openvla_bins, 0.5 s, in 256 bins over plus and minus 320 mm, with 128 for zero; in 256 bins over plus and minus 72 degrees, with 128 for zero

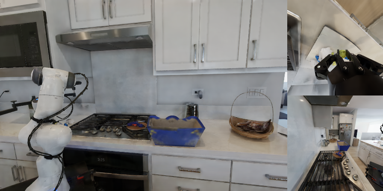R -849 295 1240, -17 78 60, -93 8 -36, 28. Camera 519, -3 -99 -17

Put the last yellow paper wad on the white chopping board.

128 131 128 128 128 128 0
